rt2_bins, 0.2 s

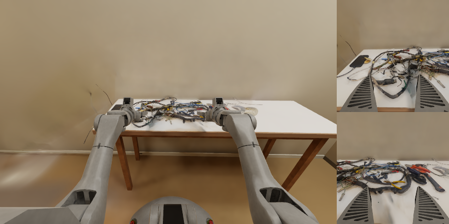R 518 -234 136, 90 -1 -43, -1 -100 1, 119. L 518 220 140, 91 -2 -42, -2 -100 0, 119. Base. Camera -238 24 575, 87 -1 -50, -1 -100 0

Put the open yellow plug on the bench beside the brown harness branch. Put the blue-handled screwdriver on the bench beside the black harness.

0 128 128 128 128 128 128 2 128 128 128 128 128 128 3 136 128 127
